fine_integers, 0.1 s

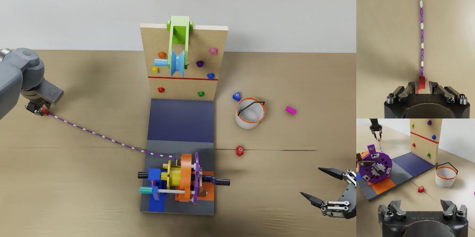R 342 -331 177, 55 60 -58, 74 -68 0, 82. L 626 455 18, 11 23 -97, -90 43 0, 28. Camera 152 1 913, 45 0 -90, 0 -100 0
34244,-33092,17742,-22945,-10069,-11828,8160,62583,45496,1791,-15578,24605,1992,2839

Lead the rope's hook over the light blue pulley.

34254,-33106,17756,-22936,-10068,-11836,8246,62582,45498,1501,-15560,24626,1992,2872
